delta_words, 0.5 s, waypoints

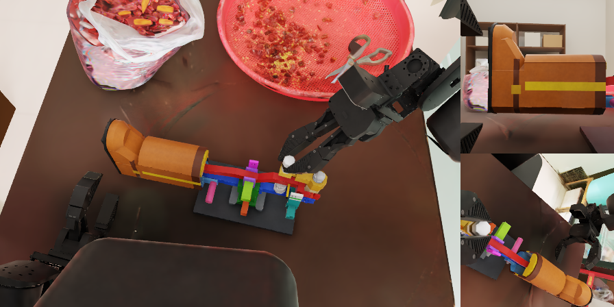R 107 621 296, -66 71 -25, -36 0 93, 20. L -243 702 303, 22 0 98, 0 100 0, 108. Camera 819, 0 89 45, 100 0 0

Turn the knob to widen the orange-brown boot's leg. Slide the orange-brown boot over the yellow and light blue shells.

R right 3 away 8 tipaway 0 close 12 L right 0 tipaway 0
